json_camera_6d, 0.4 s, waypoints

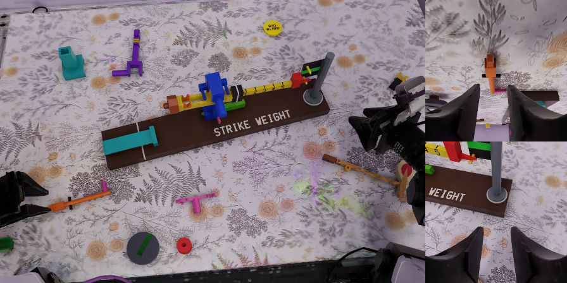R 294 -52 776, -48 -67 57, 87 -46 20, 34. L -346 123 789, 23 33 91, -30 -87 39, 31. Camera 813, -1 -42 -91
{"right": {"position": [0.294, -0.052, 0.776], "rotation": [-0.124, -0.586, -0.801, 0.868, -0.455, 0.199], "gripper": 0.034}, "left": {"position": [-0.346, 0.123, 0.789], "rotation": [-0.928, 0.360, 0.100, -0.296, -0.871, 0.391], "gripper": 0.031}}

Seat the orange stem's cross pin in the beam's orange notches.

{"right": {"position": [0.294, -0.051, 0.777], "rotation": [-0.124, -0.591, -0.797, 0.868, -0.453, 0.202], "gripper": 0.034}, "left": {"position": [-0.337, 0.139, 0.817], "rotation": [-0.923, 0.372, 0.102, -0.302, -0.862, 0.407], "gripper": 0.032}}
